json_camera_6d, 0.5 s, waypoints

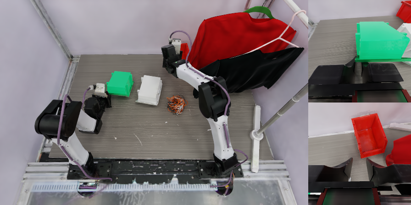R 106 -234 993, 14 -48 87, 99 12 -9, 46. L -258 -44 953, 12 -74 66, 99 10 -7, 10. Camera 854, -1 -49 -87
{"right": {"position": [0.106, -0.234, 0.993], "rotation": [0.057, -0.871, -0.489, 0.989, 0.118, -0.094], "gripper": 0.046}, "left": {"position": [-0.258, -0.044, 0.953], "rotation": [0.012, -0.668, -0.744, 0.992, 0.100, -0.074], "gripper": 0.010}}

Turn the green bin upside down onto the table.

{"right": {"position": [0.108, -0.240, 1.023], "rotation": [0.058, -0.871, -0.487, 0.990, 0.114, -0.086], "gripper": 0.046}, "left": {"position": [-0.257, -0.037, 0.966], "rotation": [0.012, -0.667, -0.745, 0.992, 0.100, -0.074], "gripper": 0.006}}
